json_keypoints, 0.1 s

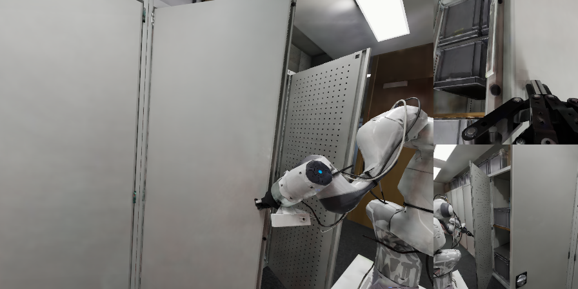R 375 336 524, 70 -27 -66, 36 93 0, 0. Camera -48 903 835, 80 -59 -9, -58 -81 9
{"arm": {"points": [290.8, 368.5, 603.6, 371.5, 327.0, 524.3, 378.6, 345.7, 524.4]}}

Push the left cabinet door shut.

{"arm": {"points": [327.0, 333.1, 610.1, 399.5, 289.2, 524.7, 408.1, 307.2, 525.0]}}
